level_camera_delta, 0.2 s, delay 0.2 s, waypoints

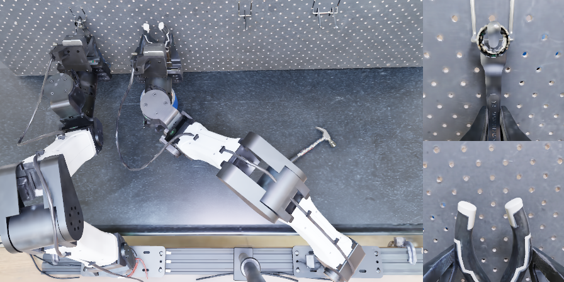R -156 678 419, 0 -12 99, 100 5 1, 59. L -320 703 434, 0 9 100, 100 -1 0, 11. Camera 872, -5 96 26, 100 6 0

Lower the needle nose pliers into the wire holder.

R502546504497500500460 L500501500500500500489
